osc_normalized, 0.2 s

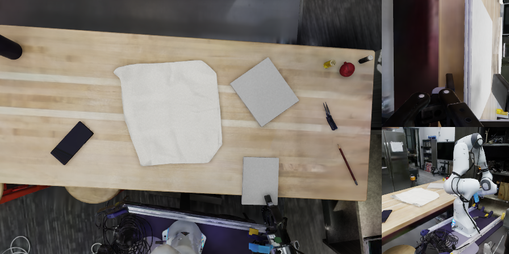R 219 -292 5, 87 33 -37, 38 3 92, 45. Camera 456 54 939, 0 -3 -100, 12 -99 3

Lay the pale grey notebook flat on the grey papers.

[0.005, 0.002, 0.079, -0.007, -0.002, -0.001, 0.36]
